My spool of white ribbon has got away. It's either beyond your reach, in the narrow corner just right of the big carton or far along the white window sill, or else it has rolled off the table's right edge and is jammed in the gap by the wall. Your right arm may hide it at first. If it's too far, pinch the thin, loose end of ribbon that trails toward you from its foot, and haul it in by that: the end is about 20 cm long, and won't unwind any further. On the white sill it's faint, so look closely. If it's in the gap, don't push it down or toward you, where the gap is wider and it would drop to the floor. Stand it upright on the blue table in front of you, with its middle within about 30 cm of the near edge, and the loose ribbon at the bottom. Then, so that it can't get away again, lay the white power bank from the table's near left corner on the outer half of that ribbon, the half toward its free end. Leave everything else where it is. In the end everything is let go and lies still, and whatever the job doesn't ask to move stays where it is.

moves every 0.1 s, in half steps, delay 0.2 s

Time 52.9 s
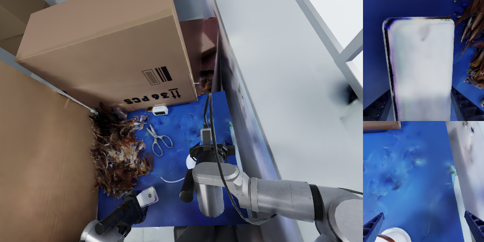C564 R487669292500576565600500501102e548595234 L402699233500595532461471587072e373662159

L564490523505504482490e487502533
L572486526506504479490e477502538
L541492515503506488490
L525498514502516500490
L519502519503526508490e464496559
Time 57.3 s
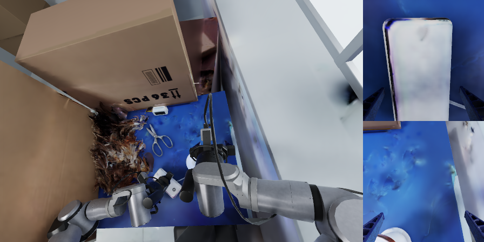C564 R487669292500576565600500501102e548595234 L425706249498597524561482577097e362640219

L503426510508502499500e493450541
L503456508506502498500e492458531
L500486506
hold
hold
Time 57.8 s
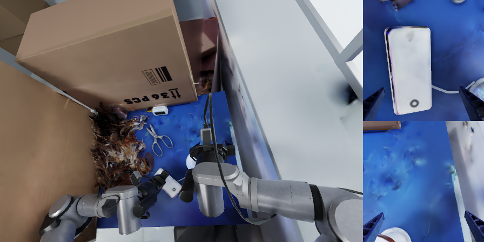C564 R487669292500576565600500501102e548595234 L425693251499596529561478576097e361634224

hold
hold
hold
hold
hold
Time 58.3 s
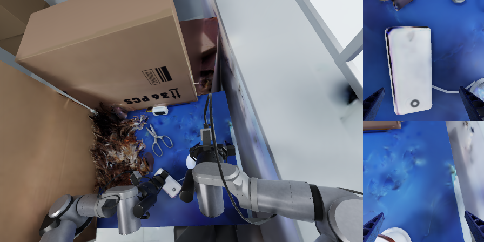C564 R487669292500576565600500501102e548595234 L425693251499596529561478576097e361634224

hold
hold
hold
hold
hold
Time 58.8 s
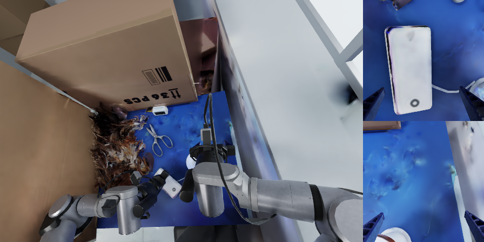C564 R487669292500576565600500501102e548595234 L425693251499596529561478576097e361634224

hold
hold
hold
hold
hold
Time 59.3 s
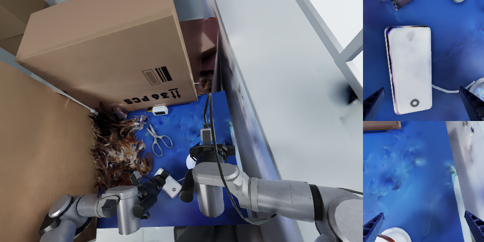C564 R487669292500576565600500501102e548595234 L425693251499596529561478576097e361634224

done
